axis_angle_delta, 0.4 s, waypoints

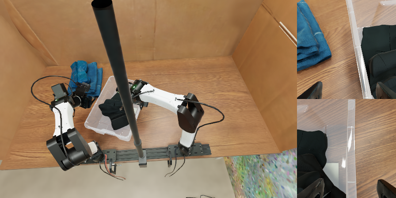R 274 -10 176, 46 -11 -88, -35 -94 -6, 59. L 307 289 182, 65 -32 -69, -45 -89 -1, 59. Camera -189 -31 926, 52 -3 -85, -7 -100 -1

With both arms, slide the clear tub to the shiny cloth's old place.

right position: 0.0 0.0 0.0; rotation: -0.83 0.56 -0.01 0.1; gripper: 6.0
left position: -1.2 -1.2 -0.6; rotation: -0.40 0.53 0.75 7.3; gripper: 6.0
